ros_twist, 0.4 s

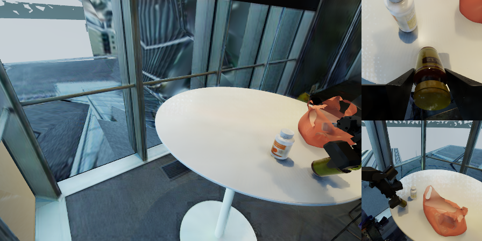R 369 7 76, 40 -11 -91, -32 -95 -3, 46. Camera 293 563 395, 73 -46 -49, -52 -86 4

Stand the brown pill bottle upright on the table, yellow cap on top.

twist: {linear: {x: 0.019, y: -0.008, z: 0.009}, angular: {x: 0.26, y: 0.60, z: -0.27}}
gripper: {position: 0.035}
